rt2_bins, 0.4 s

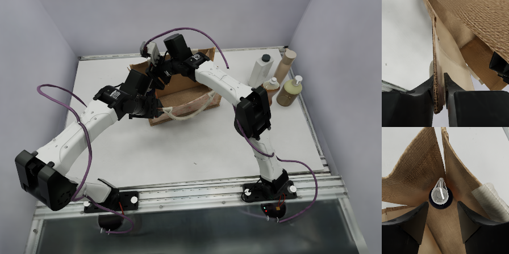R 428 129 196, 22 84 -49, 97 -26 -1, 51. L 284 97 195, 43 -19 -88, 88 -13 46, 8. Camera -142 7 866, 46 -3 -89, -7 -100 -1

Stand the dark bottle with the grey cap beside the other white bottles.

0 128 128 128 129 128 128 106 128 128 128 128 128 128 255
